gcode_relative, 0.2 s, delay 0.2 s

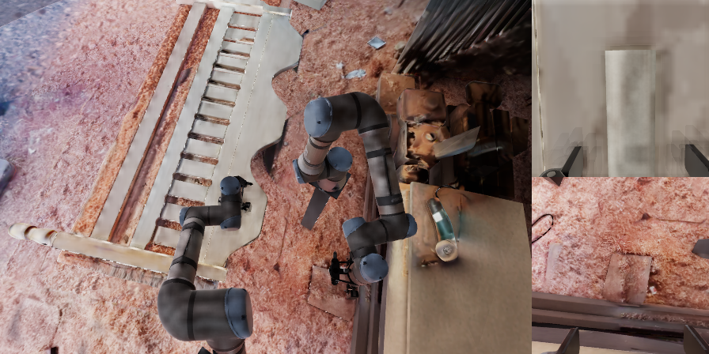R -257 -81 248, 1 0 -100, 46 -89 0, 88. L 294 -104 128, 5 -2 -100, -93 -37 -3, 87. Camera -63 185 1407, 23 -36 -90, -84 -55 0

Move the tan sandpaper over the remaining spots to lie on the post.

T1 G91 G1 X0.0 Y0.0 Z0.0 A0.0 B0.0 C0.0 S87.5
